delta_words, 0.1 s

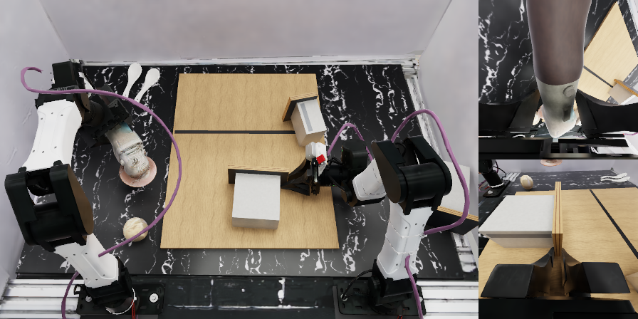R 127 922 484, -99 13 7, 7 0 100, 13. L -312 808 574, 9 86 50, 79 -37 50, 75. Camera 953, 0 86 51, 100 0 0

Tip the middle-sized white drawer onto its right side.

R right 0 tipaway 0 close 13 L left 8 down 42 near 19 tipnear 7 cw 10 tipright 7 close 41
